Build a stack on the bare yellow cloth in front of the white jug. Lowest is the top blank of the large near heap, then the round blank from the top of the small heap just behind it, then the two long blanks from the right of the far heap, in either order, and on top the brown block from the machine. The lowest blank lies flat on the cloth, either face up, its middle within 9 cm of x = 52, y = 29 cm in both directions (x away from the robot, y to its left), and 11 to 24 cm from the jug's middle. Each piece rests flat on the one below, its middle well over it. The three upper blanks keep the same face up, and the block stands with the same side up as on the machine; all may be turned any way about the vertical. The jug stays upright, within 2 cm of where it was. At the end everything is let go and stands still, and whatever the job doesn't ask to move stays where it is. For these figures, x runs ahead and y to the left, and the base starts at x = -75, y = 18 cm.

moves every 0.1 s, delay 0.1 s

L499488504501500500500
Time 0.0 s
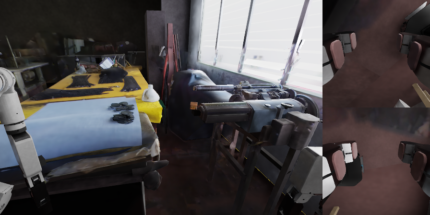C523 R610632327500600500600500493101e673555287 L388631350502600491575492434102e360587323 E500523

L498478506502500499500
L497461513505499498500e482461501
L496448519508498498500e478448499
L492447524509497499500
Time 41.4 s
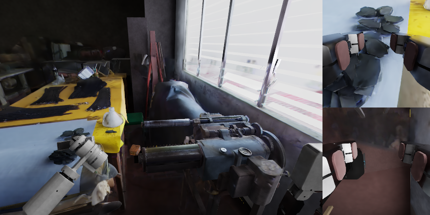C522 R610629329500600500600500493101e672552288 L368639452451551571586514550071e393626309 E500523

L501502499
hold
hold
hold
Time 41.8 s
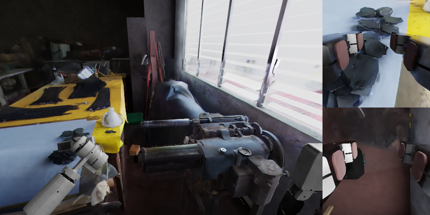C522 R610629329500600500600500493101e672552288 L368639452451550571585512550074e394626308 E500523

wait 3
L500498500
L500495500
L500493500
L500491500
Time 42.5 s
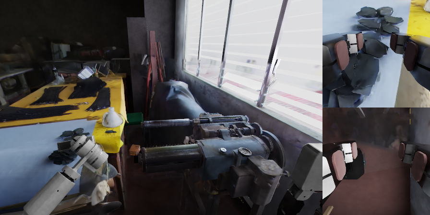C522 R610629329500600500600500493101e672552288 L368639451451551571585512551074e394625309 E500523

L500491501495499498500
L500492503491499495500
L500489505492499494500e498465526
L499492504492499494500e496465524
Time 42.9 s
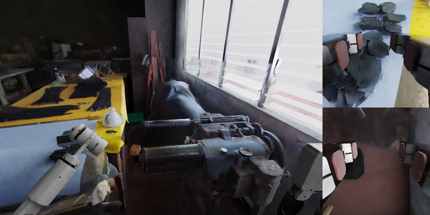C522 R610629329500600500600500493101e672552288 L368638451453560565585512551074e396618315 E500523

L499493504496500497500
L499495502
hold
hold
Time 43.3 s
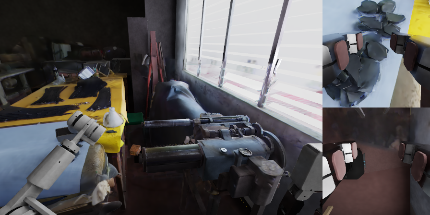C522 R610629329500600500600500493101e672552288 L368635453455565561585511551074e395610320 E500523

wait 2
L503504501
L506509501500501501500
L504510500
L501510499
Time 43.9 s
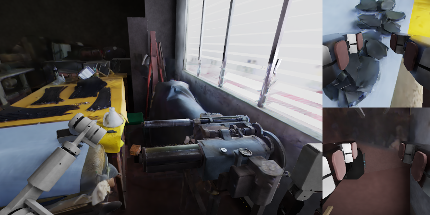C522 R610629329500600500600500493101e672552288 L368638452455565561585512550074e395611320 E500523

L500506499
L500504500e494499501
L500502500e494498502
hold
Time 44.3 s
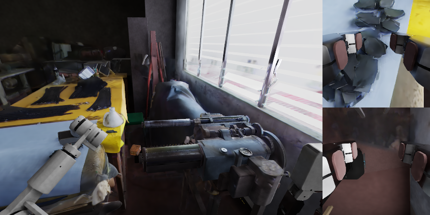C522 R610629329500600500600500493101e672552288 L369639453455564562586512550074e394613319 E500523

L501501500501499501492
L501501500501500501492
L502502500502501502496
L501501500503500503495
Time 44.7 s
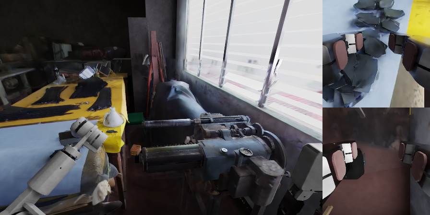C522 R610629329500600500600500493101e672552288 L370639453454563563586513550065e394614318 E500523

L503502500503500503495
L503502500504500503495
L502502500503501503496e494508494
L502502500502501502494e494505496
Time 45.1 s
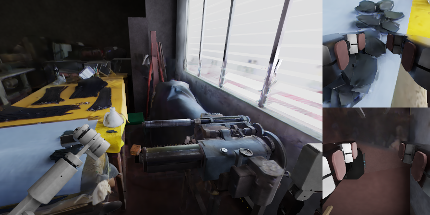C522 R610629329500600500600500493101e672552288 L370640453452558566585514550055e393618316 E500523

hold
hold
hold
hold
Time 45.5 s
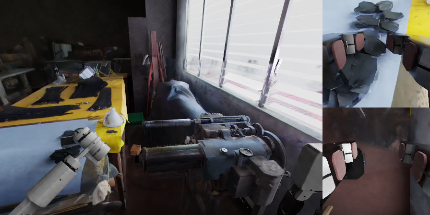C522 R610629329500600500600500493101e672552288 L371640453452557567585514550052e392619315 E500523

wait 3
L501499499
L503499499
L503499500
hold
L500497499
L500494499
L501487500
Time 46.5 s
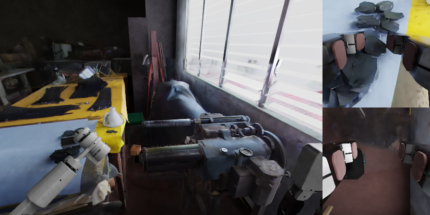C522 R610629329500600500600500493101e672552288 L370640453451556567585514550052e392619315 E500523

L500481500
L500482501
L501486501
L501492500
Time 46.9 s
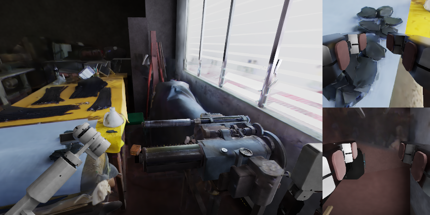C522 R610629329500600500600500493101e672552288 L371634452451557566585515550051e392616317 E500523

L500497500
hold
hold
L501500500502505501505
L500500500503510501505
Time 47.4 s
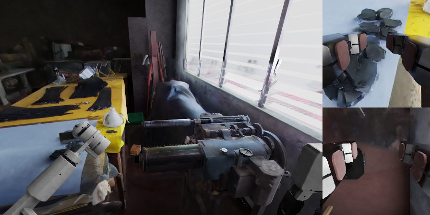C522 R610629329500600500600500493101e672552288 L372632453452556568586514549053e391617316 E500523

L499502499505517501509
L498503499507524501508
L496505497508526502511
L494505496508526502508
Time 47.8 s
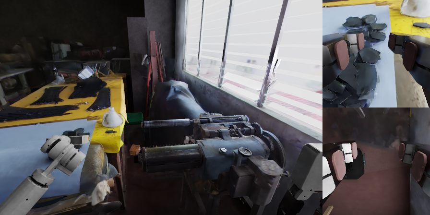C522 R610629329500600500600500493101e672552288 L373633453475549584597512522067e373628302 E500523

L493506496506522502511
L492506496505517502508
L494505498503509502505
L495506498
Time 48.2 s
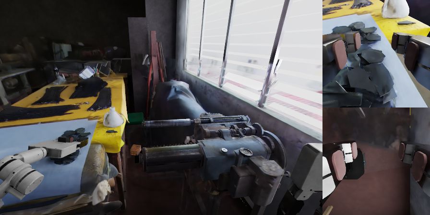C522 R610629329500600500600500493101e672552288 L371635453501540591599514493083e349631284 E500523

L500507499
L500509500
L500508500
L500506500
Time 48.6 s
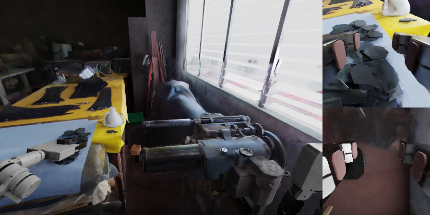C522 R610629329500600500600500493101e672552288 L371637453502540592599514492084e347631282 E500523

L500503500e496498499
Le496497499
hold
hold
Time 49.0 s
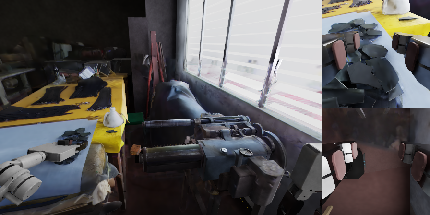C522 R610629329500600500600500493101e672552288 L371638453502540592599514492084e346631281 E500523

hold
L499501500
L500502500500501499500
L500503500500500498500
L499504500
L499503501500500499500
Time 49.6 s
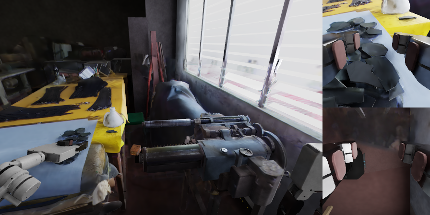C522 R610629329500600500600500493101e672552288 L371639453503540592599513491085e346631280 E500523

L500503500
L499501500500500500492
L500501501500500500492
L500500501500500500496
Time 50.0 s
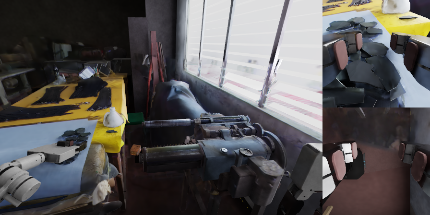C522 R610629329500600500600500493101e672552288 L371640453503540592599512491075e346632280 E500523

L500500500500500501494
L500500500500500501496
L501500501500500501494
hold
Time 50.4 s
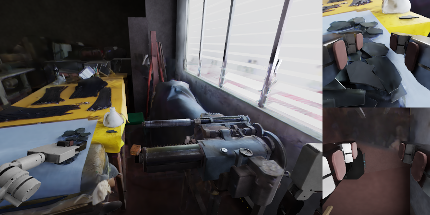C522 R610629329500600500600500493101e672552288 L371640453503540592599513491065e346632280 E500523

L501501500501500501495
L500501500501500501491
Le494496500
Le494496501
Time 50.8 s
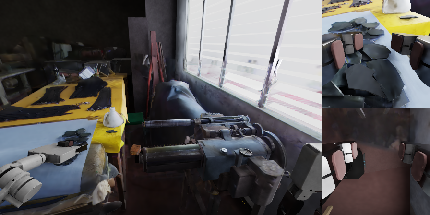C522 R610629329500600500600500493101e672552288 L371640453502539592599514492057e347632280 E500523

hold
hold
hold
hold
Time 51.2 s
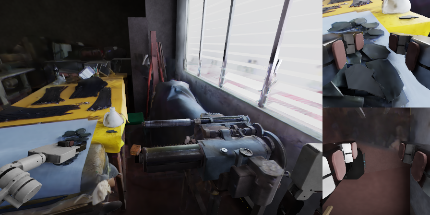C522 R610629329500600500600500493101e672552288 L371640453502539592599514492058e346631280 E500523

L500499502
L500499503
L501498504
L501497504
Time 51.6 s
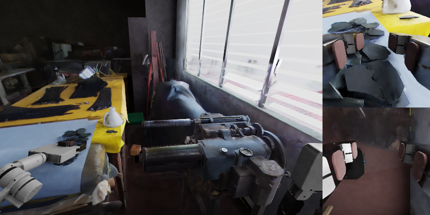C522 R610629329500600500600500493101e672552288 L371640454502539592599514492057e346631280 E500523

L500495503
L500493503
L500489502
L500487501
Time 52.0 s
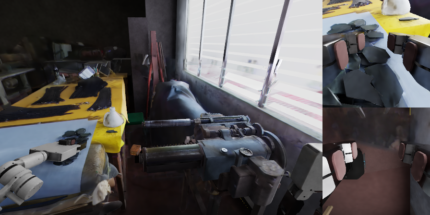C522 R610629329500600500600500493101e672552288 L372639455502539592599514491057e346630282 E500523

L500487501
L500487501
L500492501
L500497501
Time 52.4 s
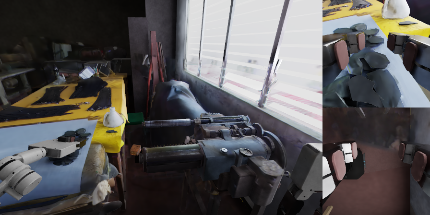C522 R610629329500600500600500493101e672552288 L372634455502539592599514492057e345628284 E500523

hold
hold
L500500497498496500505
L500502494497493500505
L503501492496489500507
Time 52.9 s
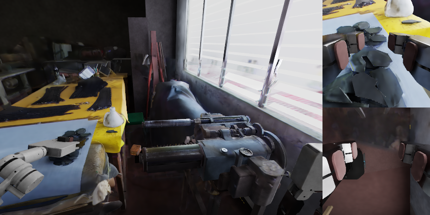C522 R610629329500600500600500493101e672552288 L370635454498541591599514496062e347628286 E500523

L502504489495485499505
L506502492496488499507
L505503494496491499506
L504504498498495500500
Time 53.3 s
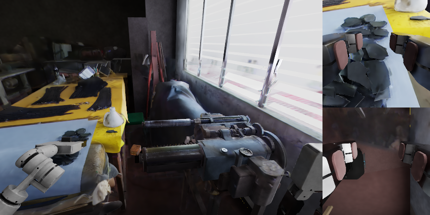C522 R610629329500600500600500493101e672552288 L371636450482548586598514513073e360631294 E500523

L503505501
L500507500
L500508499
L500507500
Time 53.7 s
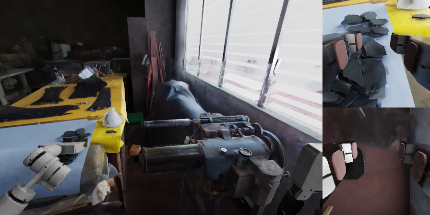C522 R610629329500600500600500493101e672552288 L371638450479548585598515516075e364632295 E500523

L500505500
L500502500
hold
hold
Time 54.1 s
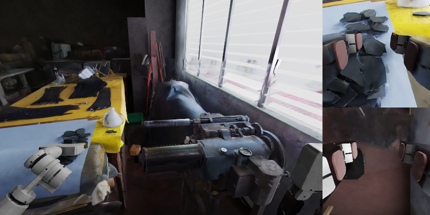C522 R610629329500600500600500493101e672552288 L371640450479548585598515516075e364632294 E500523

hold
L500500500502500500500
L500501500503501501500
L500503499501501502492
L500501500502500501492
L500499500502500500495
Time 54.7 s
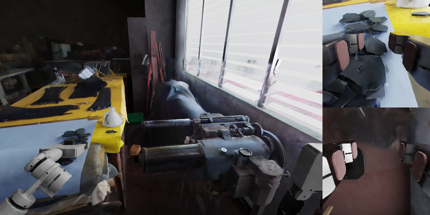C522 R610629329500600500600500493101e672552288 L372640450479546586598515516067e363634292 E500523

L500501499500500500495
hold
L500498501
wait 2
L500500500500500500494
L500500500500500500495
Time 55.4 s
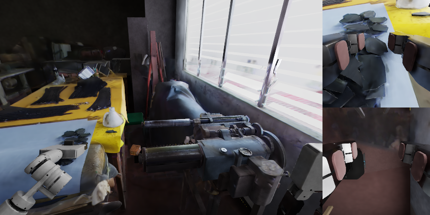C522 R610629329500600500600500493101e672552288 L372640450479545587598515516061e363634291 E500523

L500500500500500500505
hold
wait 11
L500499499500503500500
L501500497500506500500
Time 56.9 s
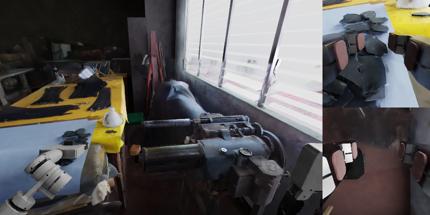C522 R610629329500600500600500493101e672552288 L372640450480545587598515515057e362634291 E500523

L499500496500508500500
L499500496500508501500
L497499497500504501500
L498500499
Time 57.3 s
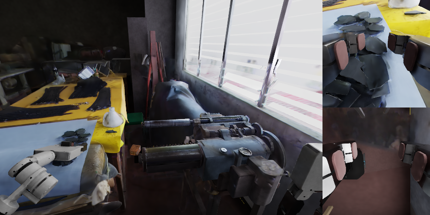C522 R610629329500600500600500493101e672552288 L372640449489545589599515505057e354633287 E500523

L499500502500500500493
L500500503500500500493
L500500502
L500500502
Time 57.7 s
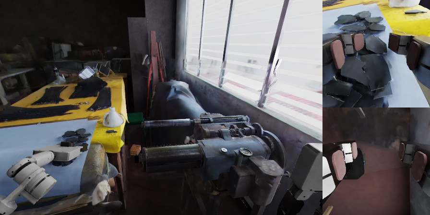C522 R610629329500600500600500493101e672552288 L372641449489545589599516504050e353633286 E500523

hold
hold
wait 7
L499498501
L500495501
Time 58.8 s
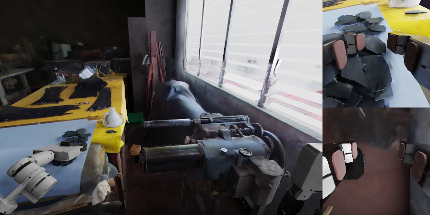C522 R610629329500600500600500493101e672552288 L372641449489545589599516504051e353632287 E500523

L500492501
L500491501
L500488501
L500485501
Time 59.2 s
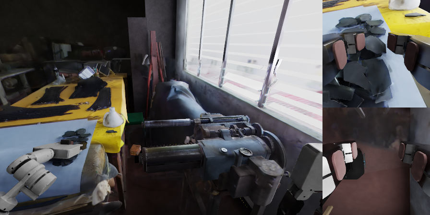C522 R610629329500600500600500493101e672552288 L372638450489545588599515504051e353631288 E500523

L500486501
L500489500
L500494500
L500498501
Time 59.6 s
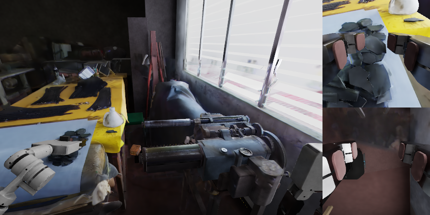C522 R610629329500600500600500493101e672552288 L372633450489545589599515504051e353629291 E500523

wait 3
B505501498
B510501496
B514502494
B517503493
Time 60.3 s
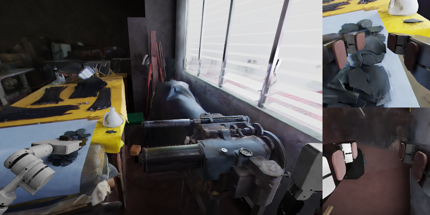C522 R610629329500600500600500493101e672552288 L372633451490545589599515504051e353629292 E500523

B518503492
B518504491
B518503491
B517504491
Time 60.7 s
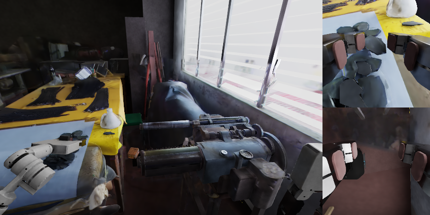C523 R612633329500600500600500495101e675556290 L372637447488545588599515506051e356633287 E500523

B517503491
B517504492
B513503494
B509502496
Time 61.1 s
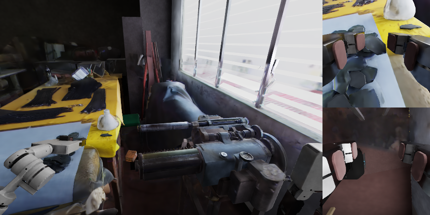C523 R612633329500600500600500495101e675556289 L372637446488545588599515506051e356633286 E500523

B505501497
hold
hold
hold
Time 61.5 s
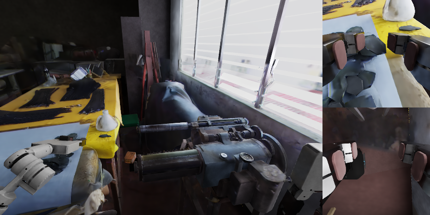C523 R612629327500600500600500496101e676552288 L372633443487545588599515506051e357629284 E500523

L504498511502499498500
L508496522504498496500
L515494534505497494500
L520493543505496493500
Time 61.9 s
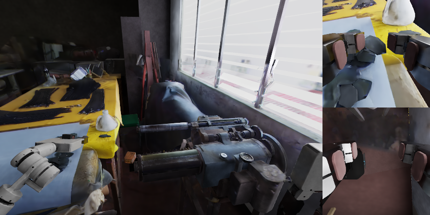C523 R612629327500600500600500496101e676552288 L373632450487542590599512509051e361629287 E500523

L528492540503496494500
L535492534502496495500
L544491531502496495500
L548492529501496496500
